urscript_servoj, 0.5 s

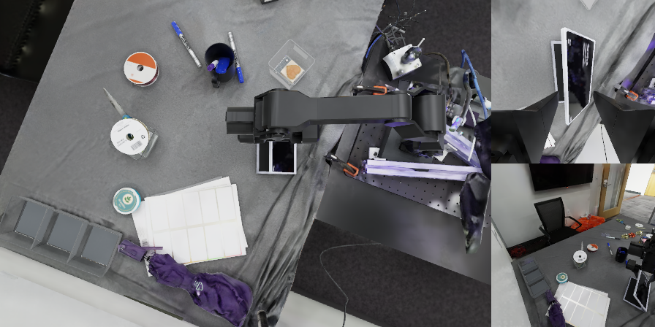R joints 19 124 110 -81 0 89, 374 131 134, -10 -4 -99, -93 -34 10, 53. Camera 410 268 855, 2 -5 -100, -93 -36 0
servoj([0.3350, 2.1728, 1.9187, -1.4212, 0.0006, 1.5541])
rq_move(99)

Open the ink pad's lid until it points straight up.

servoj([0.3378, 2.3633, 2.0169, -1.4576, -0.0010, 1.5550])
rq_move(157)
